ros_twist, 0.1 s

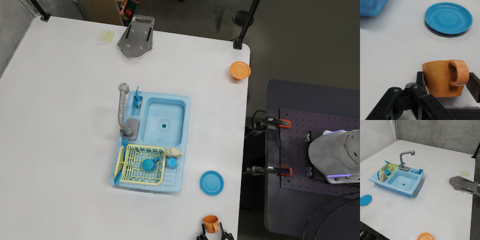R 371 308 31, 18 -75 -64, -97 -24 1, 62. Camera 513 174 829, 5 -31 -95, -99 -15 0

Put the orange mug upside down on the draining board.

twist: {linear: {x: -0.006, y: -0.003, z: 0.004}, angular: {x: 0.00, y: 0.03, z: -0.06}}
gripper: {position: 0.023}
